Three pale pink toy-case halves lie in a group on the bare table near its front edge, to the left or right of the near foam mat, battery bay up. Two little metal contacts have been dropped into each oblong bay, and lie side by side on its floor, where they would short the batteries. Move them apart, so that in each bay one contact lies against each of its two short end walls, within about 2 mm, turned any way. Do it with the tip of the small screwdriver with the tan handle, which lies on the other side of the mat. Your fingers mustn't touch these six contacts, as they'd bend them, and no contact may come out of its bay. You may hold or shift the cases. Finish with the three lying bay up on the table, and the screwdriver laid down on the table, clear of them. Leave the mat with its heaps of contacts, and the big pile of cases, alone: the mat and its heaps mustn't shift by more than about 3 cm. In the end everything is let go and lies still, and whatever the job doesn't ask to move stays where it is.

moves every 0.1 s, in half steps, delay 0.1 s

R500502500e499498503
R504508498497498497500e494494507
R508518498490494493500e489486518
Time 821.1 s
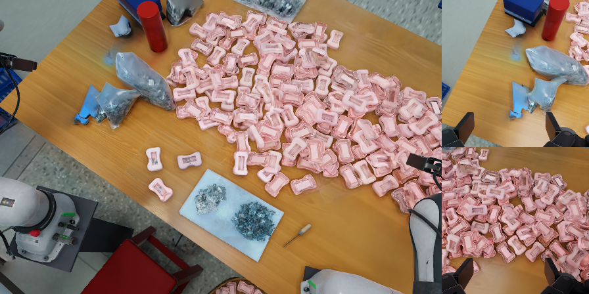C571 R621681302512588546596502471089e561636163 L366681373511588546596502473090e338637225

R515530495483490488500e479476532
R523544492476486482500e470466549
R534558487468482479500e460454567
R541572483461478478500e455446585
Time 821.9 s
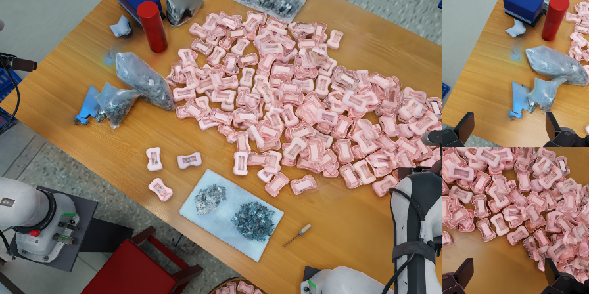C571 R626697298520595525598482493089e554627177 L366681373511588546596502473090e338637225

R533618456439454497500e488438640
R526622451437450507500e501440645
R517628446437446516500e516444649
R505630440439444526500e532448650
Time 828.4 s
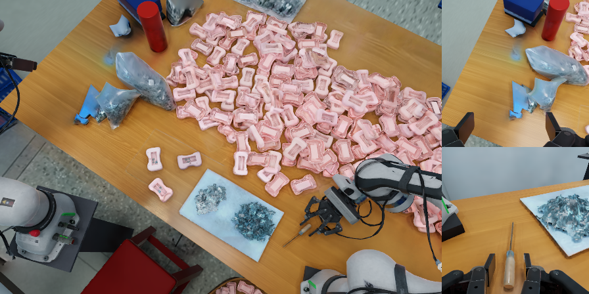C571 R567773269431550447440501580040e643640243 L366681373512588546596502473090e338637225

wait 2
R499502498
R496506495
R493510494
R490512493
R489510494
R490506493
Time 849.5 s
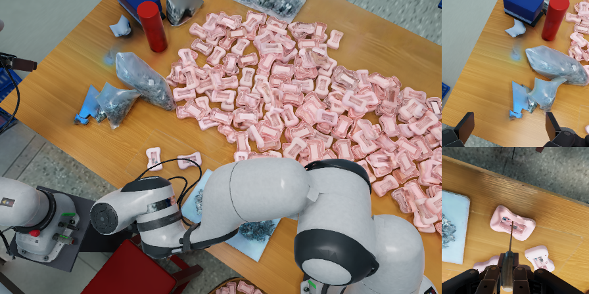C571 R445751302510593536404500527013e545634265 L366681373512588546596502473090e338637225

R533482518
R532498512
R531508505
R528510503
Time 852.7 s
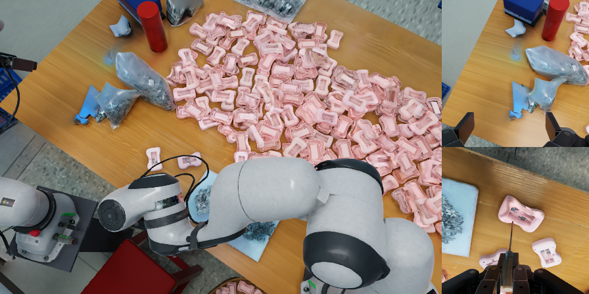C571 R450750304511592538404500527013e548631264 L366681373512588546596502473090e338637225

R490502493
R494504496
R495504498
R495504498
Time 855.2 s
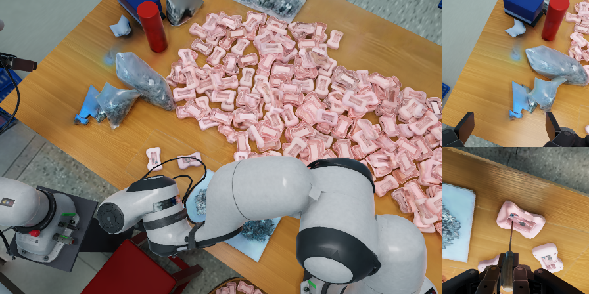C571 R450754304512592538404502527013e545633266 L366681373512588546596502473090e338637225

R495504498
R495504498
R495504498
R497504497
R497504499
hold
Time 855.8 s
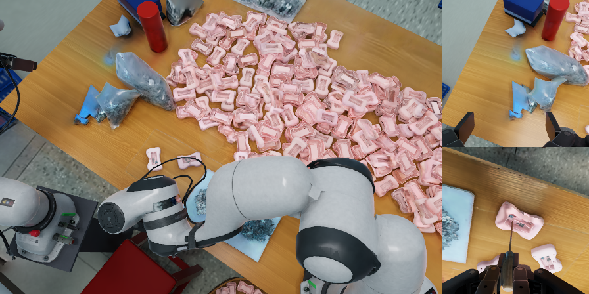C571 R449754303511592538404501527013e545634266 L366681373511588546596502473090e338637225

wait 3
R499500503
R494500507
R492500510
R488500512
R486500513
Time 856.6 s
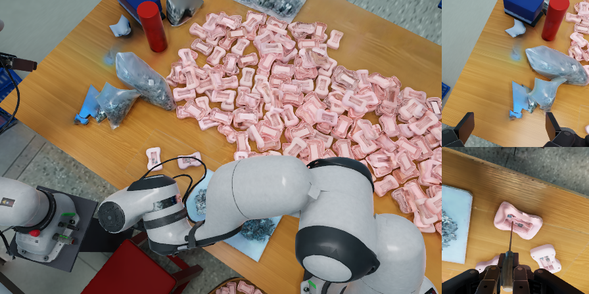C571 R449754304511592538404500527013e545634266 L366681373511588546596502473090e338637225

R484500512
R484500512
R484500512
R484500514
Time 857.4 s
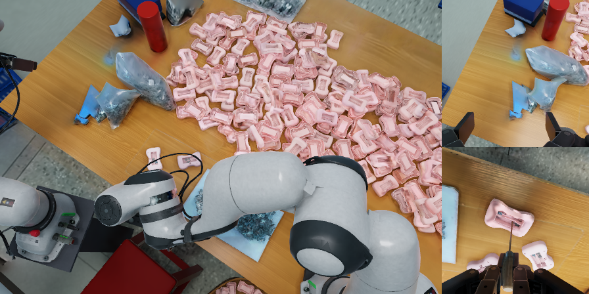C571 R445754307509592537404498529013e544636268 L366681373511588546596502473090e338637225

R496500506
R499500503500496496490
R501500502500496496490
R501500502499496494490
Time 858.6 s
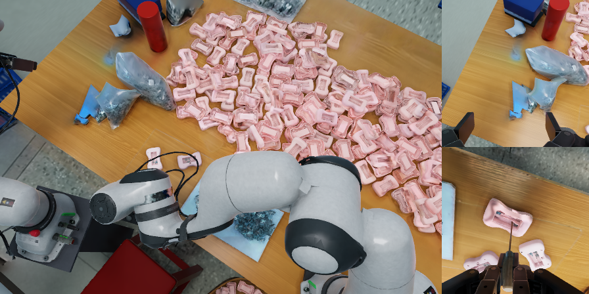C571 R444754309511592538404500527013e542638269 L366681373511588546596502473090e338637225

R503500497
R503500497
R503482497
R503466497
R501450502
R498436510
R493444536
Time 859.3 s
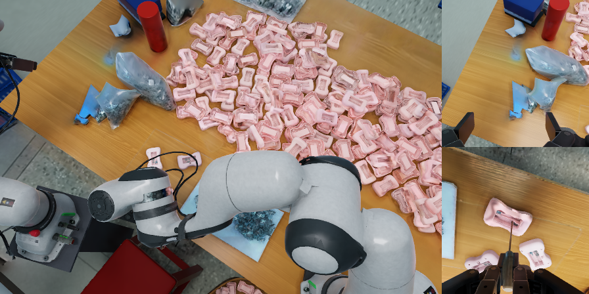C571 R443753309512592537404501528013e542638269 L366681373511588546596502473090e338637225

R489456562
R488472569
R484488571
R481500564
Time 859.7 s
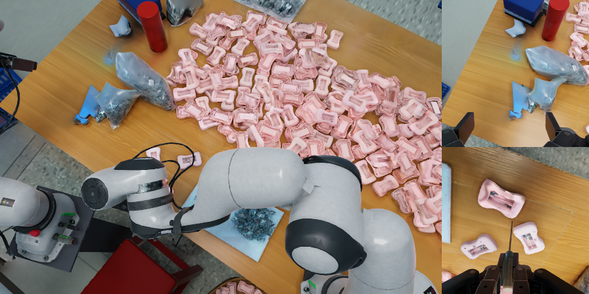C571 R442747317512592538404501528013e542638269 L366681373511588546596502473090e338637225

R479504554
R479502545
R480498538
R481496531
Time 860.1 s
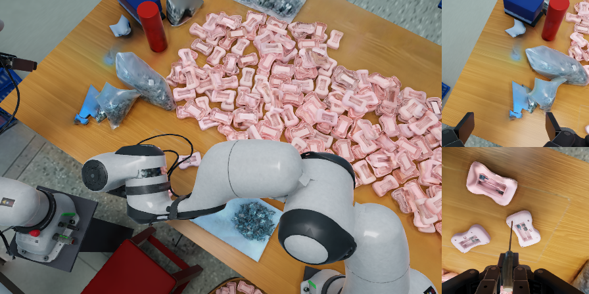C571 R440748325512592537404501528013e541642272 L366681373512588546596502473090e338637225

R485498525
R485502520
R488504517
R488506517
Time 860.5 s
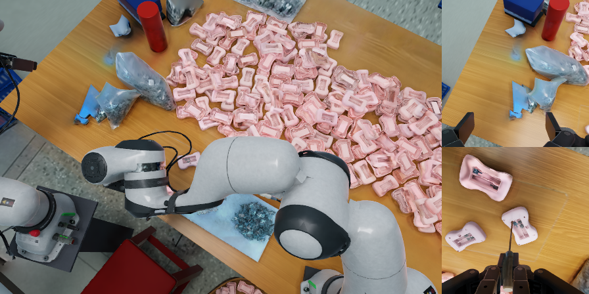C571 R439749328512593536404501528013e540645273 L366681373511588546596502473090e338637225

R488506517
R487500515505498502490
R489496514505496502490
R488492512505496502490
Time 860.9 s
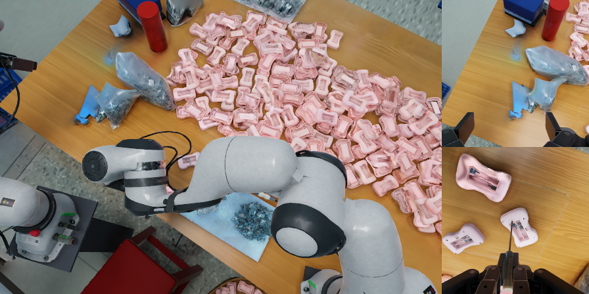C571 R439751328512593535404502529013e539647274 L366681373511588546596502473090e338637225

R490490511506496504490
R490490511506498504490
R490490511506498504490
R491492509505498502490
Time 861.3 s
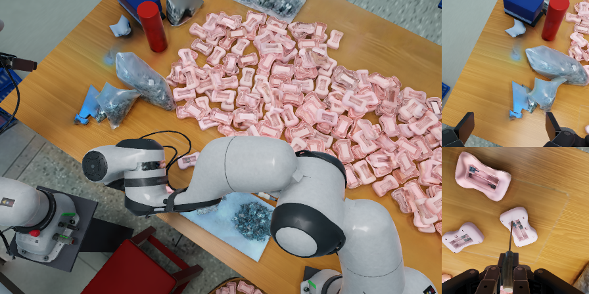C571 R439751329512593536404502528013e539647274 L366681373511588546596502473090e338637225

R491494504
R494496501
R496498500
hold
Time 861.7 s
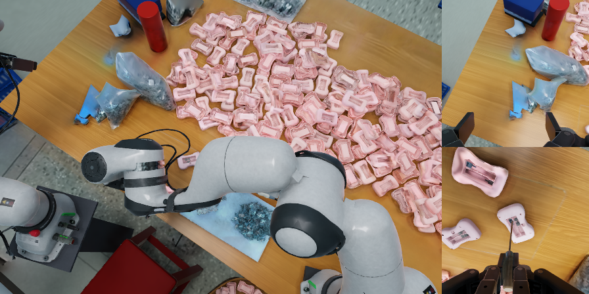C571 R438750330511592538404501527013e539647274 L366681373511588546596502473090e338637225

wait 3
R499508498
R497514499
R497520499
R497524499
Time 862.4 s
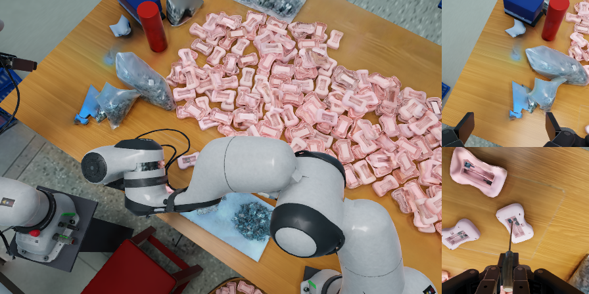C571 R438751330511592538404501527013e539647274 L366681373511588546596502473090e338637225

R497518499
R496518500
R496516502
R496512502
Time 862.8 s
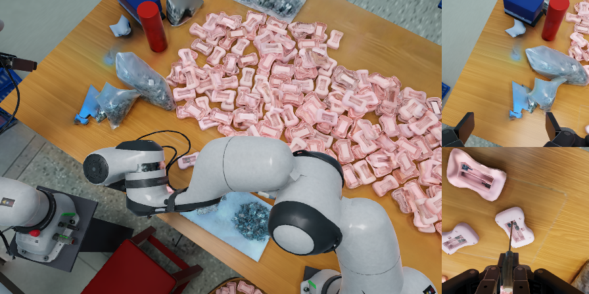C571 R438754330511592537404501527013e538648275 L366681373511588546596502473090e338637225

R497510503
R497506503
R499504503
R499504503
R499504503
R499504503
R501504502
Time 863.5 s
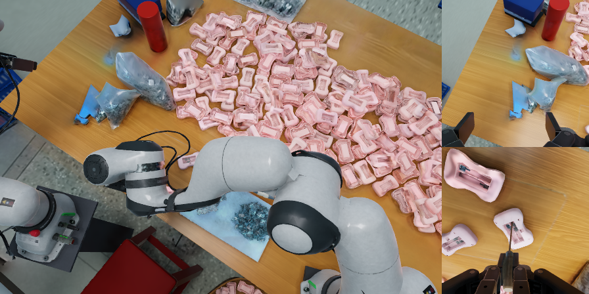C571 R437754330511592537404500527013e538649275 L366681373511588546596502473090e338637225

R500504500
R502504499
R502504499
R502504499
R502504499
R502504499
R502504499
R502504499
R502504499
R502494499
R500484500
R500484500
R500484500
R500488504
R501494511
R499494516
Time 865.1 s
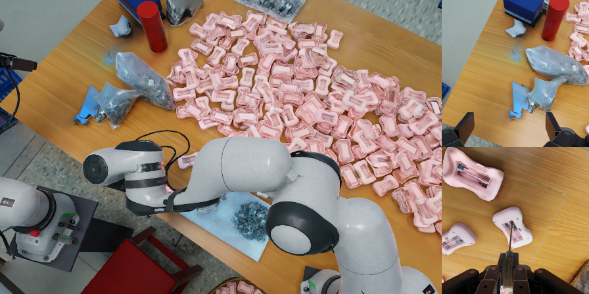C571 R437754331511592538404500527013e537649275 L366681373511588546596502473090e338637225

R498496519
R494494520
R494494520
R495496522
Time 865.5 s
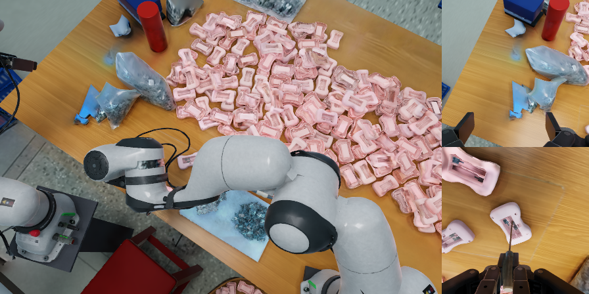C571 R437754333511592538404499529013e537650275 L366681373511588546596502473090e338637225

R495496522
R496496515
R496496515
R496496515
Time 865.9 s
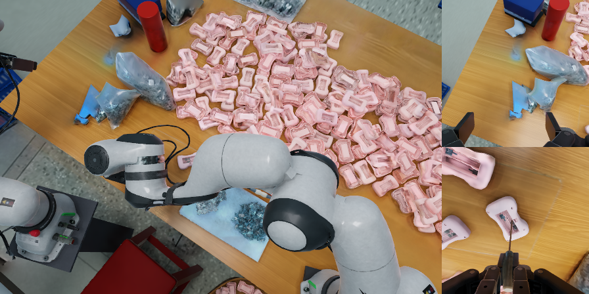C571 R436754336510592538404499529013e537652276 L366681373511588546596502473090e338637225

R497496512
R498496510
R500496504
R501494502
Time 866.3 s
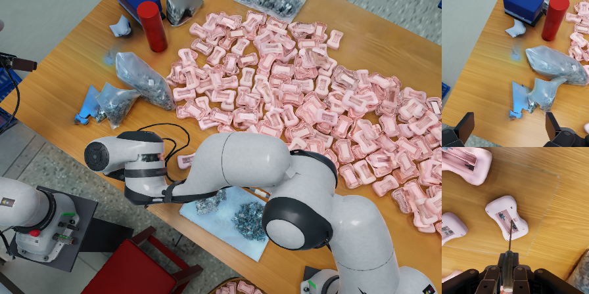C571 R436754338510592538404499529013e537653276 L366681373511588546596502473090e338637225

R500494500
R500494500
R500494500
R502496499
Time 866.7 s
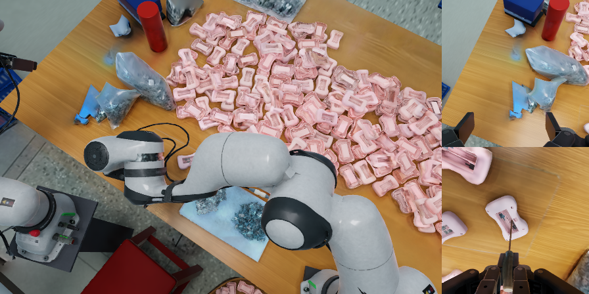C571 R436754338510592538404499528013e536653276 L366681373511588546596502473090e338637225

R502496499
R502496499
R502496499
R500496500
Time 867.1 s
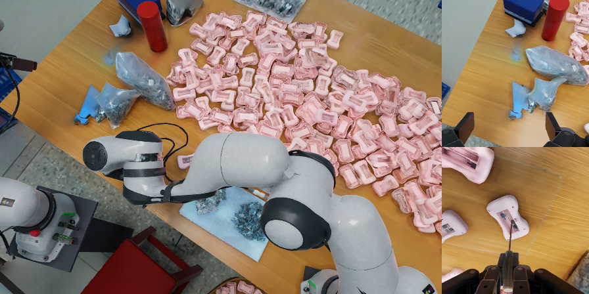C571 R436754338511592538404501527013e536653276 L366681373511588546596502473090e338637225

R499496498
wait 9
R502482499
R502466499
R507454501
R513448505
R518466505
R520486504
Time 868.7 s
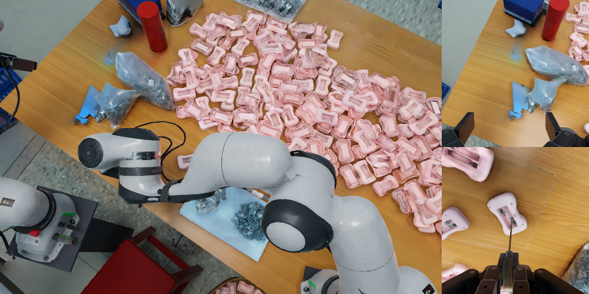C571 R435749338511592537404501528013e536652276 L366681373511588546596502473090e338637225

R520506504
R521518502
R518520501
R516516501
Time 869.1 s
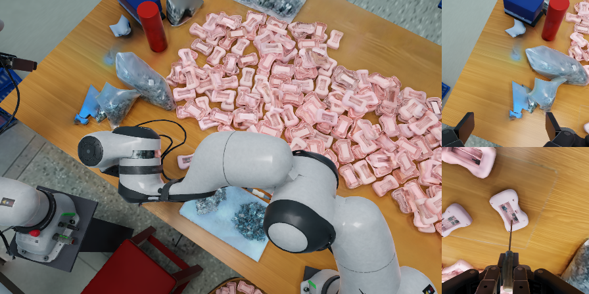C571 R436748339512592537404501528013e537651275 L366681373511588546596502473090e338637225

R512512501
R508510503
R508508503
R508508503
R506508504
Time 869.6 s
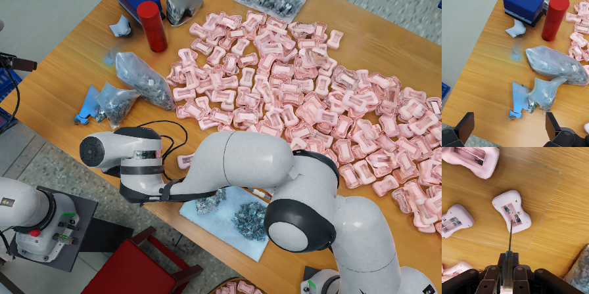C571 R437749338512592537404502528013e537651276 L366681373511588546596502473090e338637225

R504504505
hold
R501496502
R500492500
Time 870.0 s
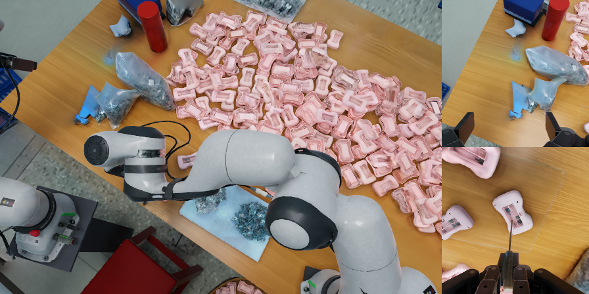C571 R438751339511593536404501527013e538651276 L366681373511588546596502473090e338637225

R500492500
R500492500
R500494500
hold
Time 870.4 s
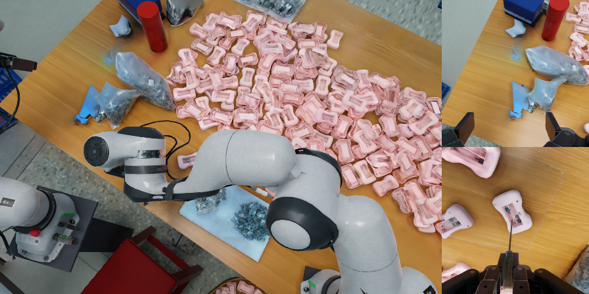C571 R438750339511592537404501527013e538651276 L366681373511588546596502473090e338637225

hold
hold
hold
R501508502
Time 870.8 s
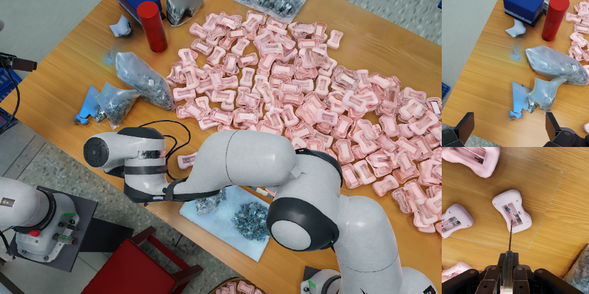C571 R438750339511592538404500527013e538650276 L366681373511588546596502473090e338637225

R502514504
R502518504
R501522506
R499526507
R497528508
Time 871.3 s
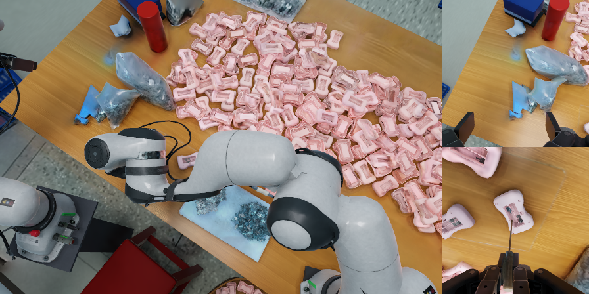C571 R439751339512592538404501527013e538650276 L366681373511588546596502473090e338637225

R494526507
R492522506
R490520507
R490518507
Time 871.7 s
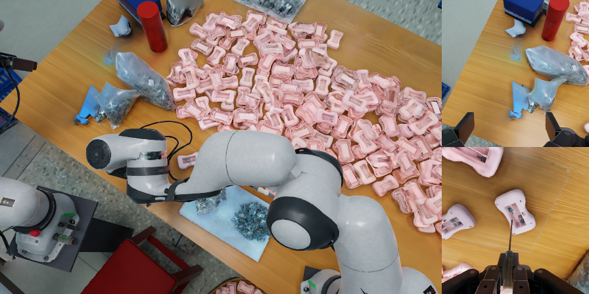C571 R439752339512592538404501527013e539651276 L366681373511588546596502473090e338637225

R492516506
R492512506
R492504506
R494498505
